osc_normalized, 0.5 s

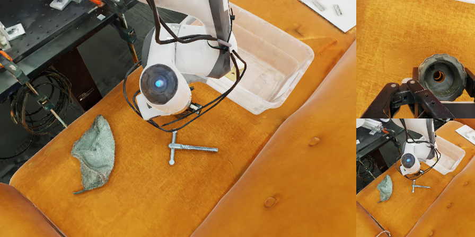R 381 161 56, -16 39 -91, 96 26 -6, 59. Camera 626 -137 729, -29 33 -90, 75 66 0

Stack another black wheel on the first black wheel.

[0.002, 0.000, -0.002, 0.000, 0.000, 0.000, 0.04]
